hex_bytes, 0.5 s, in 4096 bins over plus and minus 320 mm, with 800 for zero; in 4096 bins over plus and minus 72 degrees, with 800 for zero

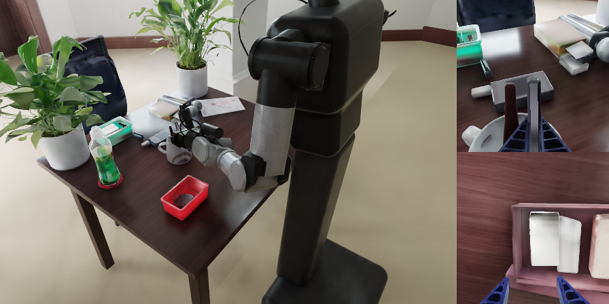R 200 741 1257, -21 98 -8, 45 17 88, 42. L -193 733 1059, -50 29 81, 85 1 52, 11. Camera 843, 0 62 79, 100 0 0

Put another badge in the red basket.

80080080080080080099E8188027EE800800800542
